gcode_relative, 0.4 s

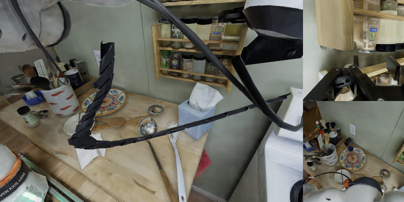R 576 -489 449, 80 57 -17, -58 81 0, 50. Camera 32 -528 525, 68 43 -59, 48 -87 -8

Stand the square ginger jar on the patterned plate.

G91 G1 X0.3 Y0.0 Z0.4 A0.0 B0.0 C0.0 S49.6
